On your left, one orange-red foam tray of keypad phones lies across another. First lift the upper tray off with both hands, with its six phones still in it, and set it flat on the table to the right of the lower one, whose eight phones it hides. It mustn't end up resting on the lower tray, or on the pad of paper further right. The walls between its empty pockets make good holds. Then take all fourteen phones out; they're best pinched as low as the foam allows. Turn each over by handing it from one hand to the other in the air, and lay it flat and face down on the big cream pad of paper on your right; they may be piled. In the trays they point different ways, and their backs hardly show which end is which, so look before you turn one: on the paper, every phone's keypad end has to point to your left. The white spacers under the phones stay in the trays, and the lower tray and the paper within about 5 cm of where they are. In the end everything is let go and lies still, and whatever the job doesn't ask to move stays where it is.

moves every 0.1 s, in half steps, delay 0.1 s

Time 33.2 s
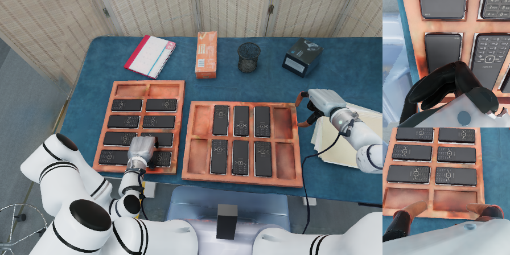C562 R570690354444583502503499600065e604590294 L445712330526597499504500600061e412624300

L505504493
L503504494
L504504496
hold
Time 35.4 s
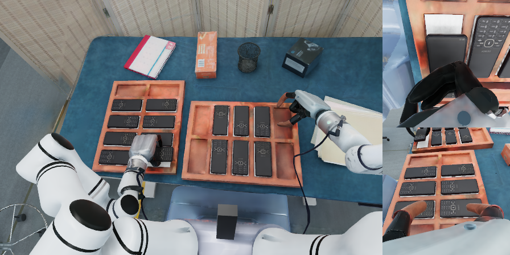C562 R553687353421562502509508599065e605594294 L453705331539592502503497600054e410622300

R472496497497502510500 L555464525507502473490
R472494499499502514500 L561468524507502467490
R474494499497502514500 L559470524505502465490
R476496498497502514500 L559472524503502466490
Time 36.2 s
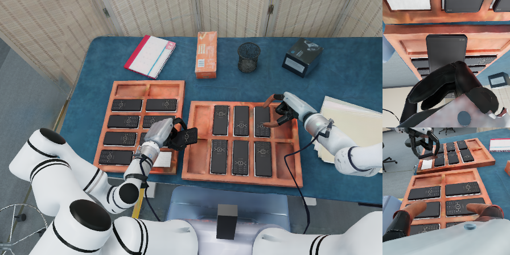C562 R541685352411545502510514598065e604598295 L478693341579562503502493600054e408618301

R474496499497504514500 L561470524495506468490
R474496499497504514500 L561470524493506467490
R476496500497502514500 L559470524491504467490
R476496502497502514500 L559472524489504469490
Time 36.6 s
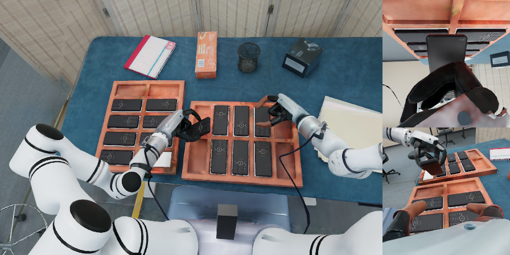C562 R535684351406535503510518598065e604602295 L490687345592540498503499600054e409616303

R474498503497502512500 L561470524487506469490
R472498501497504512500 L560472522487504469490
R474496501497504514500 L560472522485504469490
R474496503497504514500 L562472522483504470490
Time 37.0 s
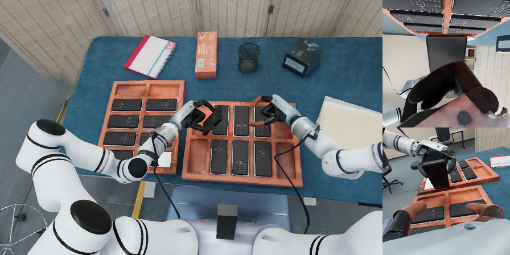C562 R529683351403526505510521597065e603605295 L502681350598516493506510599054e411615305

R486498501501502508500 L539482512490502485490
R488498501499502508500 L533486509490502485490
R488498505499502508500 L537484512486500479490
R488500503499500508500 L535484511490502483490
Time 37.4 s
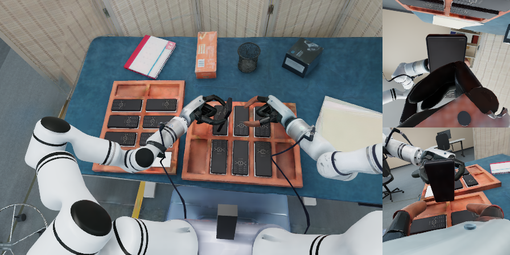C562 R526682352402519506510523597066e603608295 L510677354600501492508518598054e414616306

R490502501499502506500 L531488507490500485490
R492502501499502506500 L527492505491500487490
R490498503499502506500 L524492504491500489490
R494500503 L517494504495500492490
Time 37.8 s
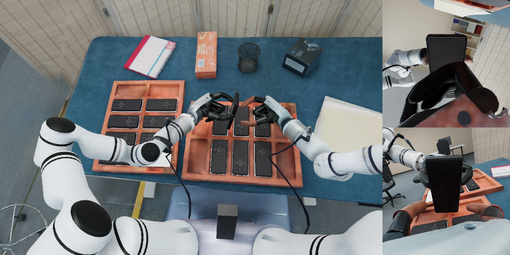C562 R524682352401514506510525596066e602610295 L516675355599491492510524596054e416618307

R496500502 L514494503497500494490
R496500502500500502500 L516496500
R494498503 L516496500498500498490
R496500500 L512496503
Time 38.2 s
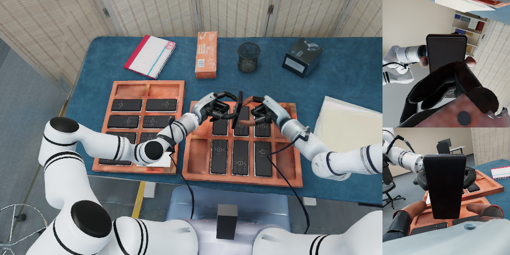C562 R523682352401513507510525596066e602611295 L519675355599488492511526596054e418619308

R498500500 L510498503
R496500502 L510500501
R498500502500500500490 L506500499
R500500500502500502490
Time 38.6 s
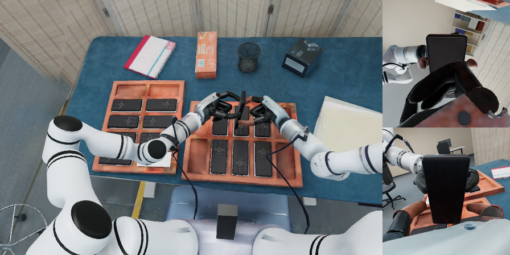C562 R522682352401513506510525596066e602611296 L520675355599488493511527596054e419619309

hold
hold
hold
hold
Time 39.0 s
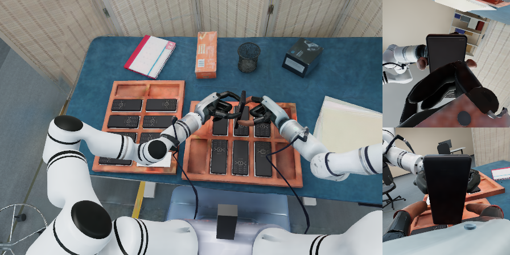C562 R522682352401512507509525596064e602612295 L520675355599488493510526596054e419619309

hold
R500500500500500500473
R500500500500500500473
R498500500500500500484
R498500500500500500484
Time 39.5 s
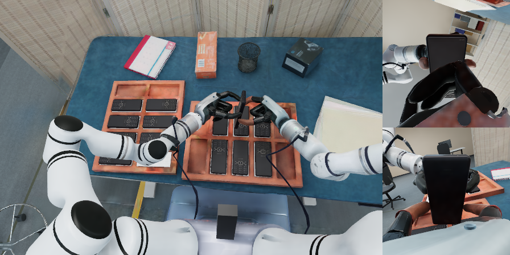C562 R522682352401512507510525596054e602612295 L520675355599488493510526596054e419619309

R500500500500500500485
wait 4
L500500500500500498524
L500500500500500498524
L500500500500500500512
L498502500500500500505
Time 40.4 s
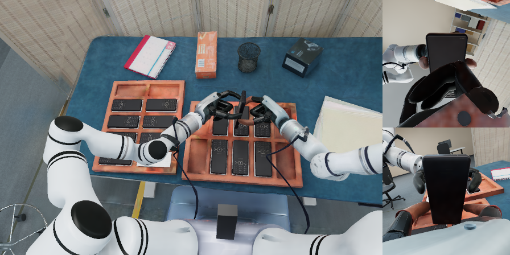C562 R522682352401512507510525596054e602612295 L521674355599487493511526596065e419620308

hold
hold
hold
R510502499 L492498503
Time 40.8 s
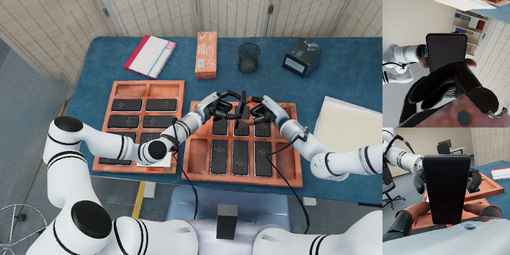C562 R522682352401512507510525596054e602612295 L521674355599487492511526596066e418619308

R518502496 L482498504
R542506494499500494490 L460500504500502504500
R560510492499500488490 L446502499501506508500
R569514489500498482490 L437506496503508514500
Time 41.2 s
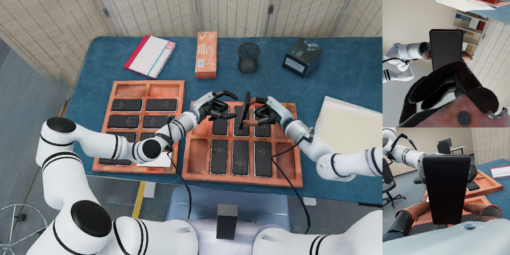C562 R529683351402516506510525596054e605609293 L514674356599489491512526596066e414616306

R569514485502496478490 L437512490506512518500
R569512487501496474490 L437516488506512520500
R569512487499496474490 L434518486506512522500
R569512487500496476490 L436518486506512522500
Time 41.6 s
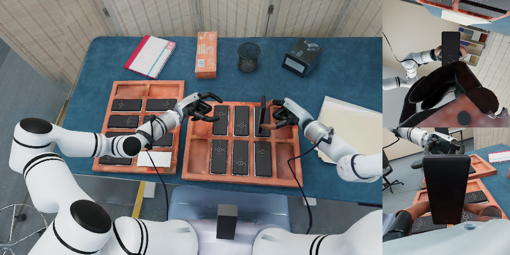C562 R543686349406533504512522597054e609602290 L501677354598503483516524596066e406609302

R569514487502496476490 L438518486508512521500
R569514485501498474490 L438518486508510519500
R569514485499498474490 L436520486508508519500
R567512487500496476490 L434520486508508521500
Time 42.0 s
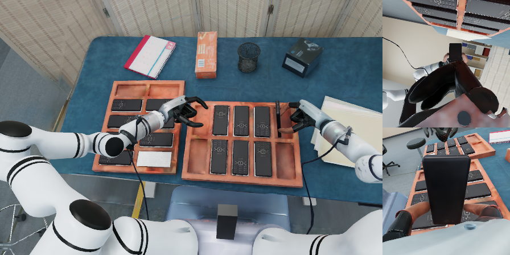C562 R557689346413550502513520597054e611595287 L488681351596517476520522596066e401604297

R569512487502496476490 L436520486508510521500
R571512487501496474490 L436518486508508521500
R571512487501498474490 L436520484510508523500
R571512489501498474490 L436518484510506521500
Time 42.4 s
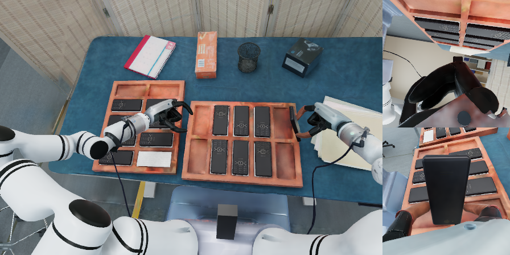C562 R571692343424565499513516598054e612591285 L475685348590533472522519596066e397599293

R569512489502498476490 L438518486510506521500
R571512489502496476490 L438518486508506521500
R571512489502496476490 L438516486508506519500
R571512489501498474490 L438516484510504521500
